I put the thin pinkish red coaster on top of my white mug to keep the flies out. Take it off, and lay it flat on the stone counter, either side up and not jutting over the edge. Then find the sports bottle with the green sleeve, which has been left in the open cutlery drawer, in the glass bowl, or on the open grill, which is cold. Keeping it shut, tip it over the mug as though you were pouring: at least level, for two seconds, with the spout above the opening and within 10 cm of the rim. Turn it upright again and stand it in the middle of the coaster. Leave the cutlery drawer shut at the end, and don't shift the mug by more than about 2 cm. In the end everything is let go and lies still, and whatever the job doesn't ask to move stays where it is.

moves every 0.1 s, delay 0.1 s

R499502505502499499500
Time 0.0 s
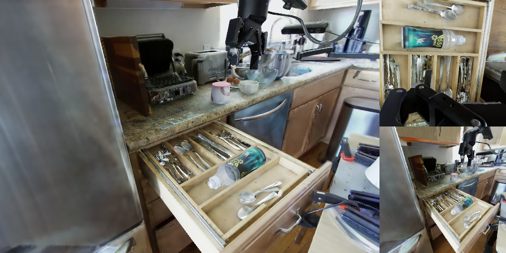C528 R536531379487596475425474439087e645437336

R498505511505498498500
R496511525511495496489
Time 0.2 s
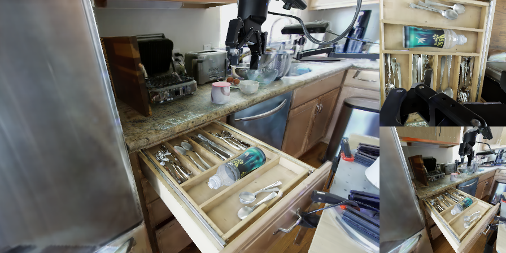C528 R536532381489597478426477437087e644437337

R494515534515492494489
R493519545520489491481
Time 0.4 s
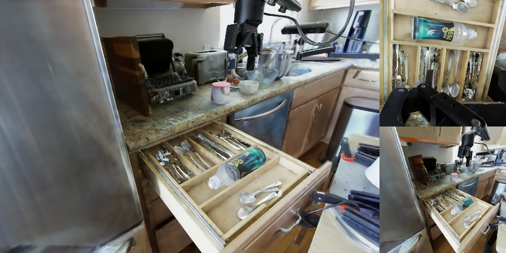C528 R536534385493599485428484432080e641437338

R492520551523488490489
R493520553525488490481
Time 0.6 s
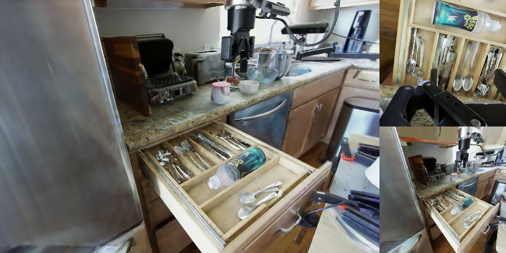C528 R534539398502600504436505423066e634437342

R494519550525487491490
R495516548525486491483
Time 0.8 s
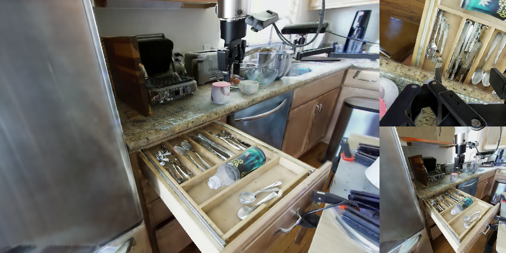C528 R533543406507598518442519420061e630437344

R495516547525486491492
R497514546525486492487
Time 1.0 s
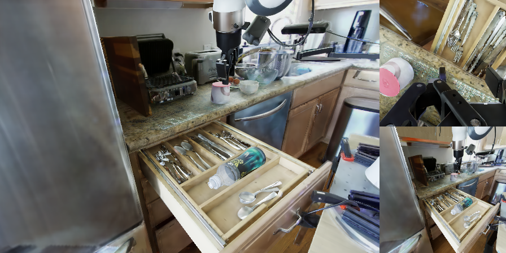C528 R533547418512591541456541420048e625438348

R497514544525486493494
R499511542525485494491
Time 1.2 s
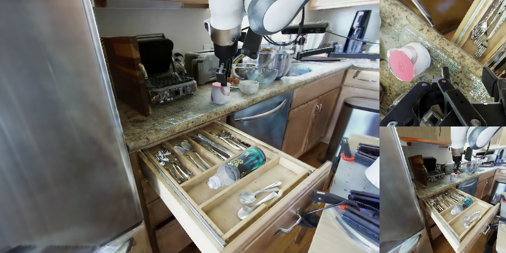C528 R532550427512581557468558425042e621439351

R498511539525485493495
R500509538525484494494
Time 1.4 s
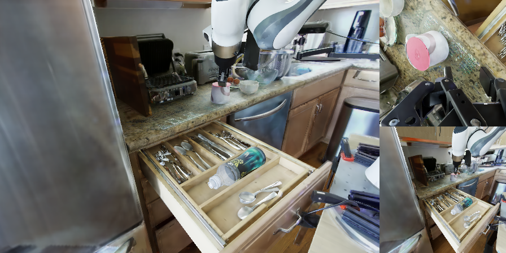C528 R533552436509569572480572434037e618440354

R500507537525484494500
R502505532522485495500
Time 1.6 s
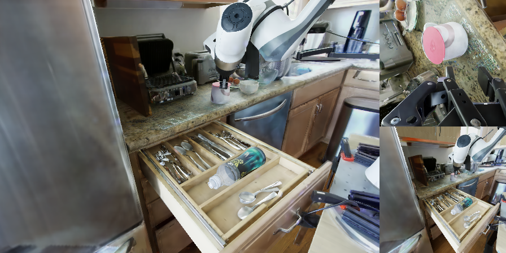C528 R533553443502554584491584446035e615441357

R502504528520486495500
R501502518514490497500
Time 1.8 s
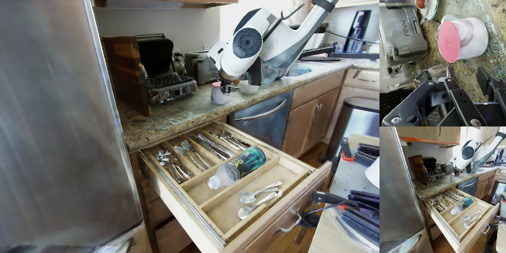C528 R533554449496542591501591458035e613442360

R502502512509494499500
R500499504503497499500
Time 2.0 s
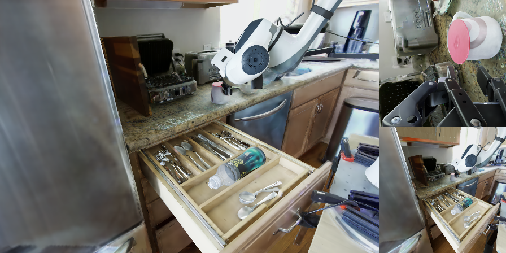C528 R534555452493537593503593463035e612443361

hold
hold
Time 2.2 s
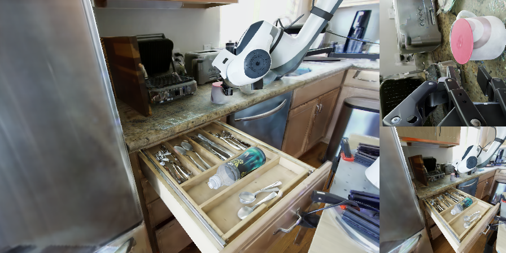C528 R534555452491535593504594465035e612443362

hold
hold
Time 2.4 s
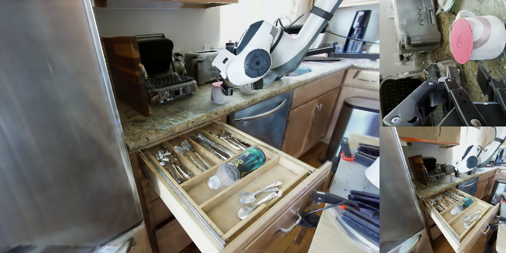C528 R534555452491535593504594465035e612443362

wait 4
R501503502503500501500
R502506504506501501500
R503515511513501502495
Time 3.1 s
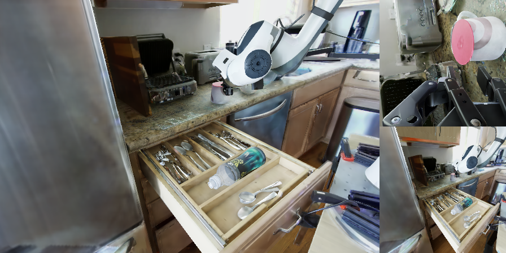C528 R535555453491532594503595469035e610444363

R503521516518500502495
R503524522519500502494
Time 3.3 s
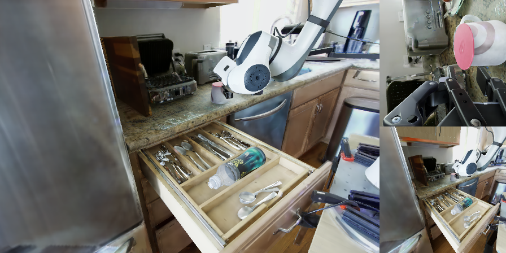C528 R536559456492519598503598481030e604448368

R503522526517500503500
R499511524512500502500
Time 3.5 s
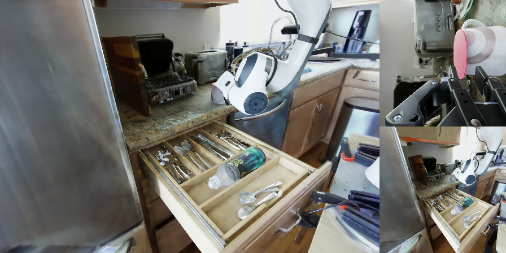C528 R538564461492507599501600493027e597454374

R498507519507500501500
R496500511
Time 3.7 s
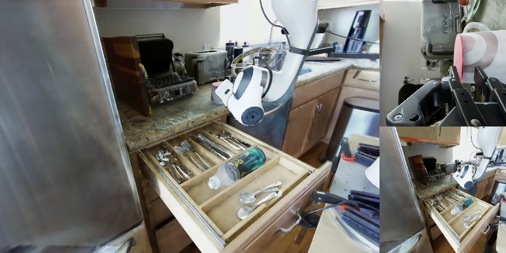C528 R538566466493502600501600498027e594458377

R496499508
R498501503
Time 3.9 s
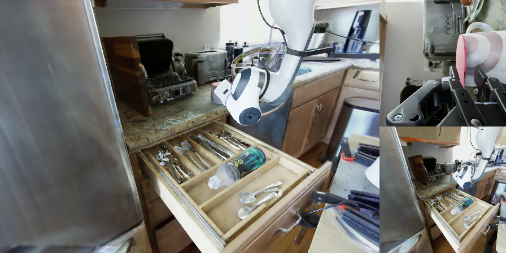C528 R537565467493501600500600499027e593459378

R498501502
R498501500500499500473
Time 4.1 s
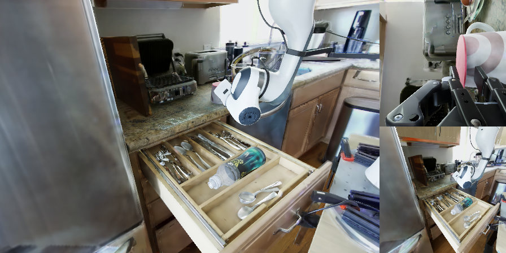C528 R537566468493501600500600499027e593459378

R498501500500499500473
R499501500500499500476
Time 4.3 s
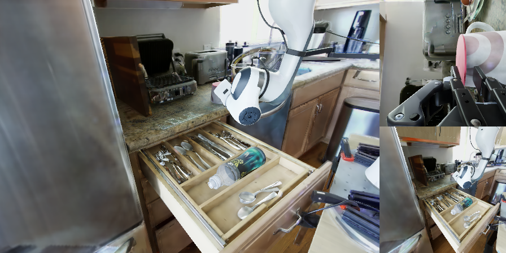C528 R537566467492501600500600499015e593459378

R499501500500499500485
R499501500500500500494
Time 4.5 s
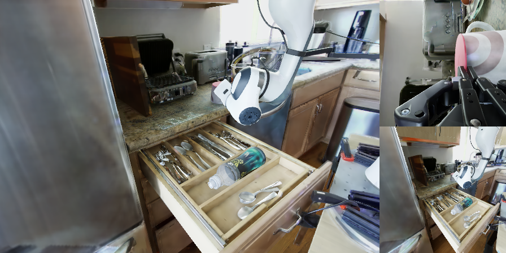C528 R537566467492501600501600499005e593459378

hold
R500494498
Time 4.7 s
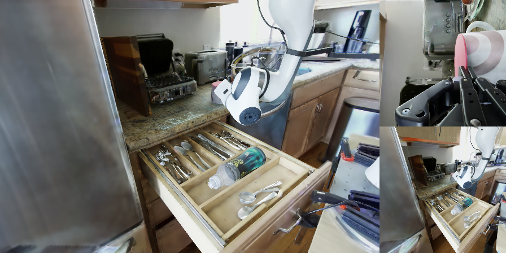C528 R537565467492501600500600499004e594458378

R500486496
R501480492
R502480490
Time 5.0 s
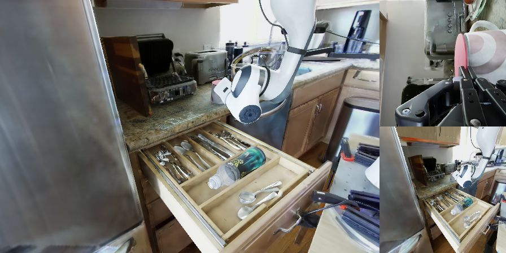C528 R537563467492501600500600499004e595457377

R502490493
R501497497
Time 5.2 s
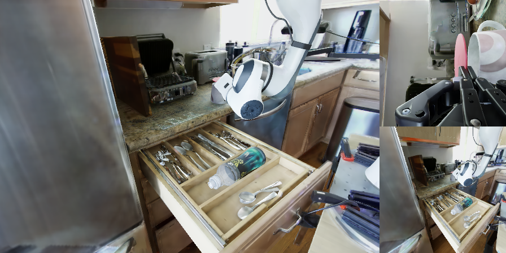C528 R537559465492501600500600499004e597454374

hold
hold
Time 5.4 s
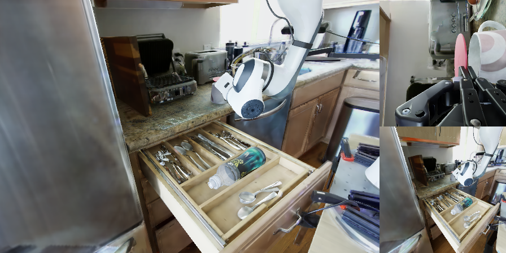C528 R537559464492501600501600499004e597454374

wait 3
R494499497498499500496
R489498494496498499496
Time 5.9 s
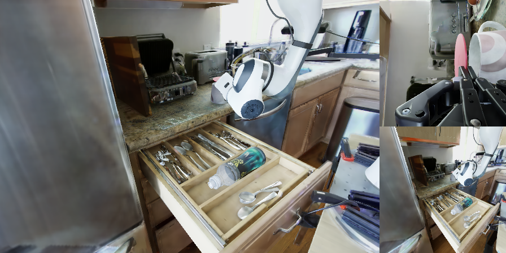C528 R537559464492502600500600498004e597454374

R477497487490495498496
R469496482485493497496
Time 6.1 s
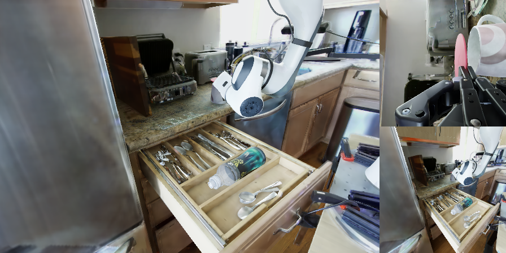C528 R532559462489508599502600492004e599452372

R458501476479490496496
R454507474477489495496
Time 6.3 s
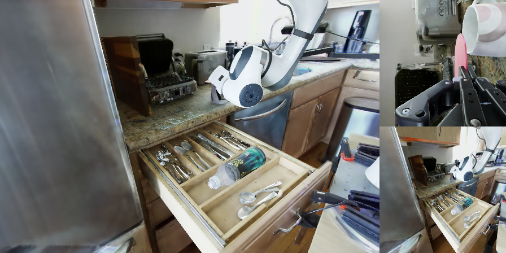C528 R523558456482522596505597478004e602449369

R460522479479490495496
R468531484482492496497
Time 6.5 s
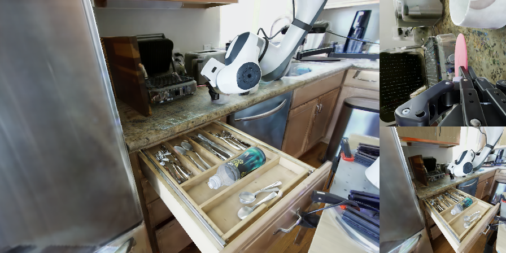C528 R514561451475538589511592464003e603449369

R481537490488495497497
R486533494493497498497
